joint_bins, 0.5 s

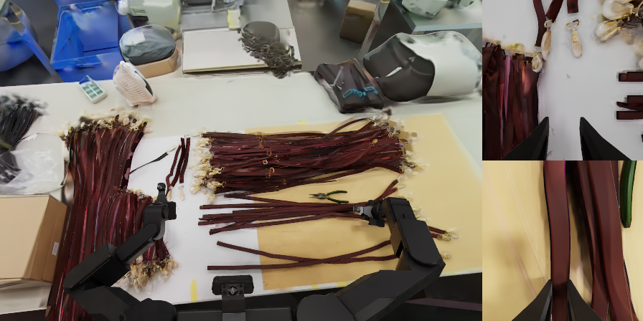R joints -63 63 91 -50 -1 57 -20, 406 -546 28, 15 23 -96, 98 -19 11, 13. L joints 38 -49 -52 114 51 51 -75, 434 274 136, 43 0 -90, 0 -100 0, 27. Camera 20 -29 1245, 49 0 -87, -3 -100 -2

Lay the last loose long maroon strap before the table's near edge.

120 123 139 133 139 152 118 0 128 128 128 128 128 128 128 72
